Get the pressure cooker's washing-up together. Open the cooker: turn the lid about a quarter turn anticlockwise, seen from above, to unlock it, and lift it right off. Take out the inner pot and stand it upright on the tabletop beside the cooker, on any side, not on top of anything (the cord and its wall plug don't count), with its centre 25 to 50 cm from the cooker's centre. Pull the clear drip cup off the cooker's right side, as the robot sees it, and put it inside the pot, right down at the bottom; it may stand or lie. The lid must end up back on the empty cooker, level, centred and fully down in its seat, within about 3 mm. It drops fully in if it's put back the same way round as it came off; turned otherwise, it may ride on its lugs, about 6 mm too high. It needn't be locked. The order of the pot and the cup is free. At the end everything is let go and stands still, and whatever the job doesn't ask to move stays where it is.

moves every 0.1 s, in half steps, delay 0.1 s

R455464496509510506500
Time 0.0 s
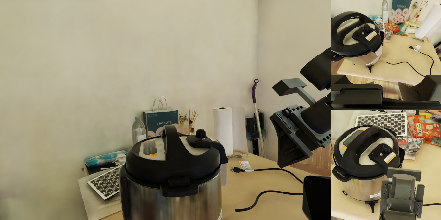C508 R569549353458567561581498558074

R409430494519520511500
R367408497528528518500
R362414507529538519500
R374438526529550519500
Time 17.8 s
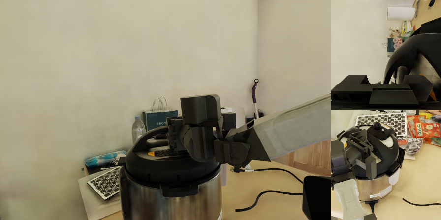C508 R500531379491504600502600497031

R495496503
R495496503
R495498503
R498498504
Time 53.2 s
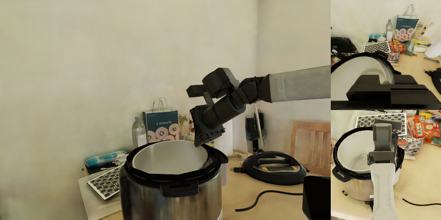C508 R521549389454552572584500554005

R503484505
R505480504
R506474506
R508472505
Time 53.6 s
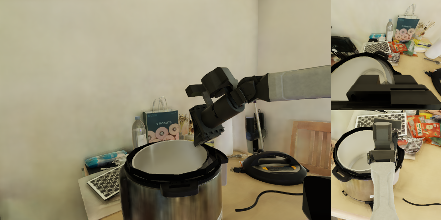C508 R521548389454553571584499555005

R509470504
R509472504499506503495
R509474504499506503495
R509480504499506503495
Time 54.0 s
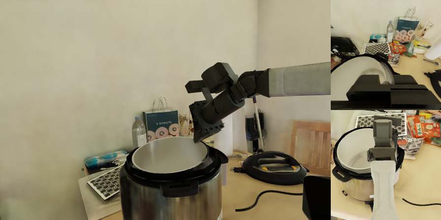C508 R521545389453553571583499555005

R508486502499506503495
R507490503499506503495
R507492503499506503495
R507490503499506503495
R507490503499506503495
R507492503499506503495
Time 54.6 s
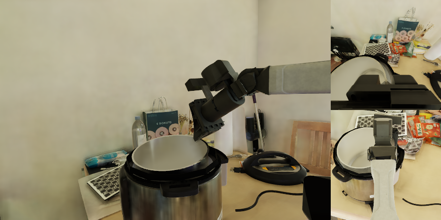C508 R521544389453553571583499555005

R507494503499506503495
R507496503
R506496501
R504496502
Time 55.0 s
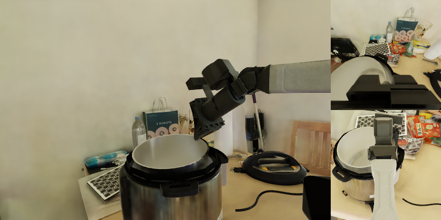C508 R521543390454553571584500554005

R503498501
R503496501
R503498501
R503496501
R503496501
R503498501
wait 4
R502494499
R502488499
R502484499
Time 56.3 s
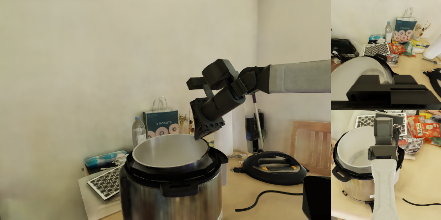C508 R522543390455553572585501553005

R502480499
R499482498
R497484499502496499495
R496486500
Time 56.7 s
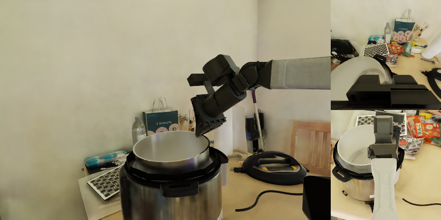C508 R522540390456553573586500552005

R496486500500494500495
R494488502499494498495
R493492500499492498495
R491498501499492498495
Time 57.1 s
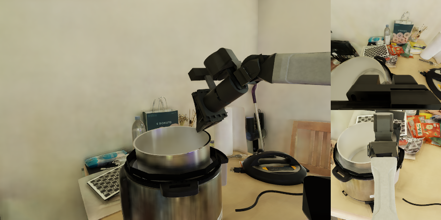C508 R523536389456552573586500552005

R491504501498492497495
R489508502498492497495
R489510502498492497495
R489514502497492499495
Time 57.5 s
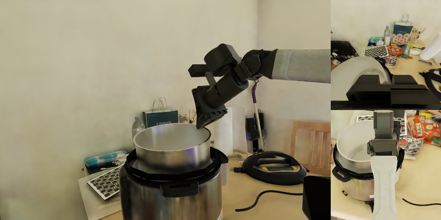C508 R523534389456551574586500552005

R489516502497492499495
R489516502496492498495
R489516502496492498495
R488516500497492499495
R491516501497492499495
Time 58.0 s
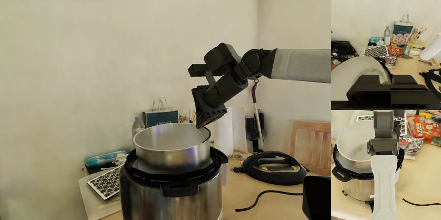C508 R523534390456552573585499552005

R491516501497494499495
R492514498
R492514498
R493514497
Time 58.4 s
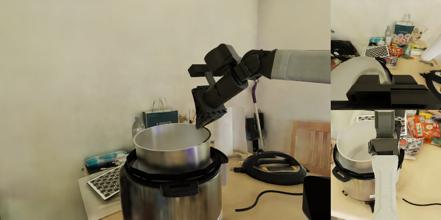C508 R523534390454552572584500554005

R496512498
R496512498
R498510497
R499510498
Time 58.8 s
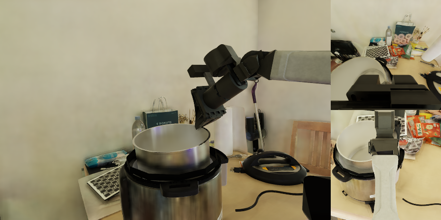C508 R522535390453551572584500554005

R501510497
R501508497
R501508497
R502504496
